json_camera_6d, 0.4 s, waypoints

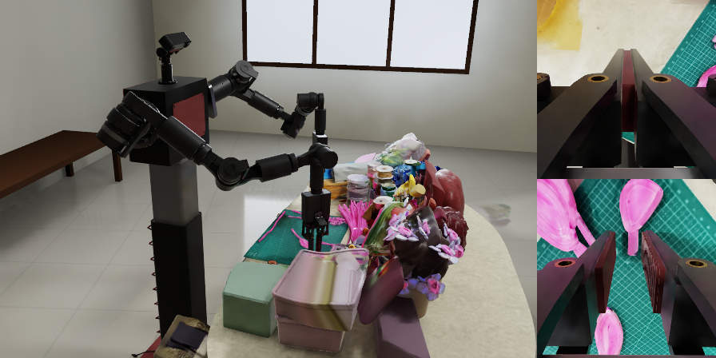R 160 250 1809, 0 94 34, -91 14 -38, 20. L 213 21 2214, 1 94 34, 17 33 -93, 0. Camera 888, 0 -94 -34
{"right": {"position": [0.160, 0.250, 1.809], "rotation": [0.405, 0.306, -0.861, -0.914, 0.139, -0.381], "gripper": 0.020}, "left": {"position": [0.213, 0.021, 2.214], "rotation": [0.985, -0.069, 0.158, 0.172, 0.330, -0.928], "gripper": 0.000}}

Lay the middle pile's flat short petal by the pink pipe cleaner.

{"right": {"position": [0.154, 0.267, 1.816], "rotation": [0.403, 0.306, -0.862, -0.915, 0.139, -0.378], "gripper": 0.022}, "left": {"position": [0.213, 0.021, 2.214], "rotation": [0.985, -0.069, 0.158, 0.173, 0.330, -0.928], "gripper": 0.000}}
